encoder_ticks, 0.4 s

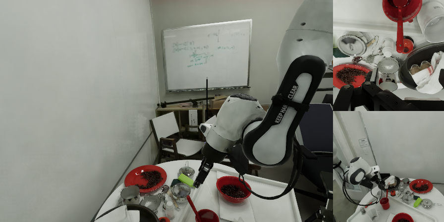R joints 8 27 -1 -134 -1 185 1, 605 83 259, 41 6 -91, -14 99 0, 84. Camera 403 565 661, 54 -80 -25, -84 -54 -7
2144,2356,2039,525,2040,4156,2064,84

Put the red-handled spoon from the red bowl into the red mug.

2145,2357,2037,530,2041,4153,2067,84
